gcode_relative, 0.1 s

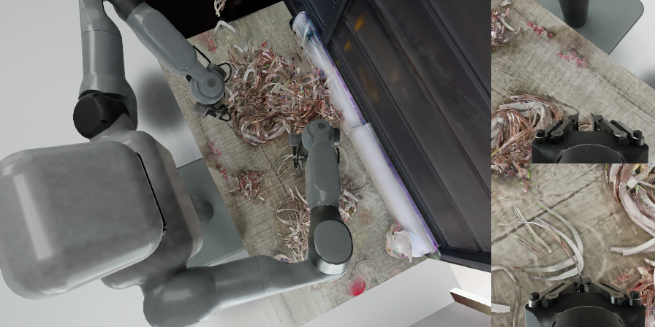R 495 20 29, 0 0 -100, 41 91 0, 2. L 251 259 134, 0 0 -100, -64 77 0, 20. Camera 211 -112 1220, 6 15 -99, 92 -39 0

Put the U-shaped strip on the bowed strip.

T1 G91 G1 X0.0 Y0.0 Z0.0 A0.0 B0.0 C0.0 S20.4
T2 G91 G1 X0.0 Y0.0 Z0.0 A0.0 B0.0 C0.0 S20.4
